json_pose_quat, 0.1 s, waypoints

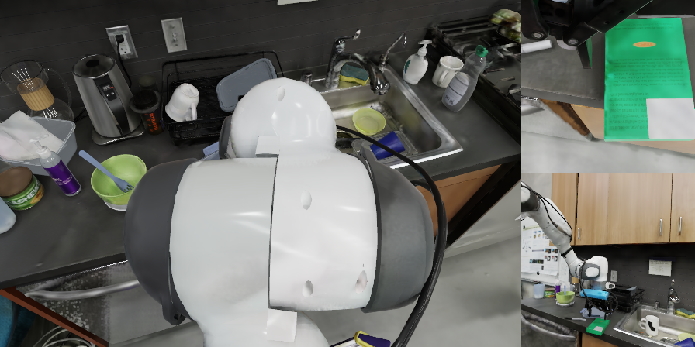R 452 -215 180, 1 2 -100, 11 -99 -2, 89. Camera 0 19 927, 57 -21 -79, -34 -94 1
{"arm": {"position": [0.452, -0.215, 0.180], "rotation": [0.008, -0.998, -0.055, -0.007], "gripper": 0.089}}

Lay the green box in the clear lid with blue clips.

{"arm": {"position": [0.460, -0.223, 0.180], "rotation": [0.000, -0.999, -0.053, -0.003]}}
